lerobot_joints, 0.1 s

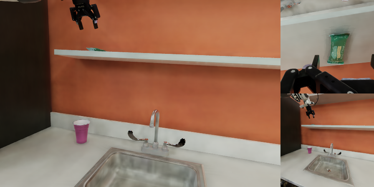R joints 4 19 15 -53 -16 93 22, 685 121 617, 40 -9 -91, 17 98 -2, 87. Camera -87 -350 458, 96 24 -17, 25 -97 5
{"j1.pos": 4.0, "j2.pos": 18.9, "j3.pos": 14.7, "j4.pos": -52.7, "j5.pos": -16.5, "j6.pos": 92.5, "j7.pos": 22.1, "grip.pos": 100}

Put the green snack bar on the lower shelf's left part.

{"j1.pos": 3.8, "j2.pos": 18.8, "j3.pos": 14.8, "j4.pos": -53.4, "j5.pos": -16.4, "j6.pos": 93.6, "j7.pos": 22.7, "grip.pos": 100}
